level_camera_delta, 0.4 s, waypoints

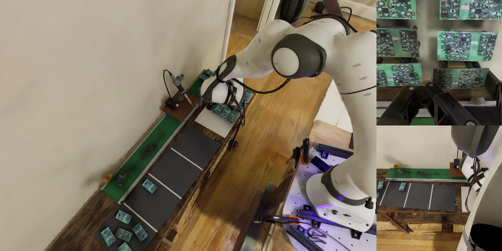R 128 967 709, -21 97 14, -56 0 -83, 61. Camera 993, 0 86 51, 100 0 0

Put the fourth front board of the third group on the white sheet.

R499499500500500500460
